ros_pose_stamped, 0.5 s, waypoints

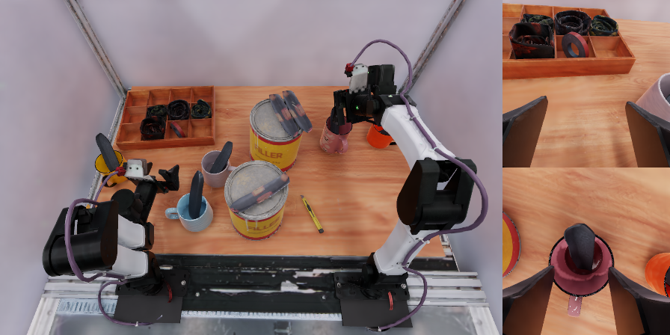R 479 -262 162, 68 23 -70, 31 -95 -1, 58. L 321 305 109, 99 -14 1, -14 -98 13, 86. Camera -118 12 854, 51 2 -86, 2 -100 -2
right_pose: {position: {x: 0.4795, y: -0.2617, z: 0.1623}, orientation: {x: -0.910, y: -0.144, z: -0.383, w: 0.064}}
right_gripper: {position: 0.0576}
left_pose: {position: {x: 0.3213, y: 0.3047, z: 0.1093}, orientation: {x: 0.705, y: -0.003, z: 0.703, w: 0.094}}
left_gripper: {position: 0.0864}

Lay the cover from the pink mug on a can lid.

right_pose: {position: {x: 0.4854, y: -0.2532, z: 0.1689}, orientation: {x: -0.908, y: -0.165, z: -0.379, w: 0.073}}
right_gripper: {position: 0.0579}
left_pose: {position: {x: 0.3213, y: 0.3047, z: 0.1094}, orientation: {x: 0.705, y: -0.004, z: 0.703, w: 0.094}}
